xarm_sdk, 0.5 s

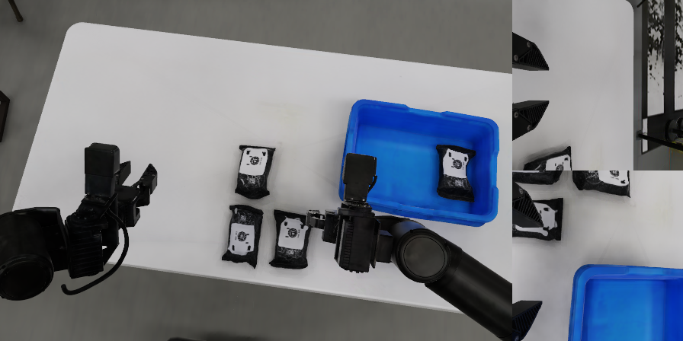R 388 -130 145, 34 -3 -94, 1 -100 3, 83. L 411 268 209, 70 1 -71, 1 -100 0, 36. Camera 145 2 1110, 31 5 -95, 14 -99 0
right.set_servo_cartesian([388.1, -129.6, 145.0, 178.0, -19.7, 1.2])
right.set_gripper_position(685)
left.set_servo_cartesian([411.3, 267.8, 209.2, -179.7, -44.5, 0.2])
left.set_gripper_position(297)

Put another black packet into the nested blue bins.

right.set_servo_cartesian([336.3, -48.4, 141.7, 179.9, -19.4, 2.7])
right.set_gripper_position(688)
left.set_servo_cartesian([411.4, 267.8, 209.3, -179.7, -44.5, 0.2])
